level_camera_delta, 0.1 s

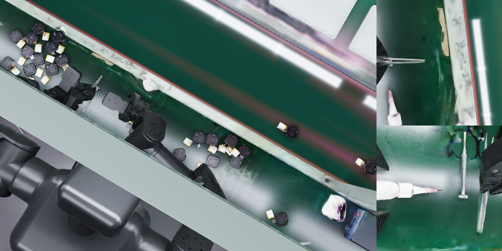R -230 1490 142, -36 91 20, 48 0 88, 51. L -354 1441 195, 23 92 30, 78 0 -62, 9. Camera 1507, 0 100 5, 100 0 0

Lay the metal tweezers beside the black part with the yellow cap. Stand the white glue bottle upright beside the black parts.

R501500500499500500461 L500500500500500500491
